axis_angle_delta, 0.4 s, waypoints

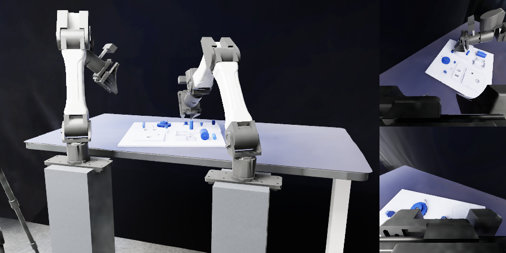R 524 54 49, 76 44 -48, 50 -87 -1, 36. L 388 333 171, 52 -55 -65, -71 -70 2, 73. Camera -881 -338 343, 94 25 -22, 26 -97 0

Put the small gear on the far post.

right position: 1.0 0.4 -1.9; rotation: -0.52 0.81 -0.27 0.5; gripper: 3.8
left position: 0.0 0.0 0.0; gripper: 7.4
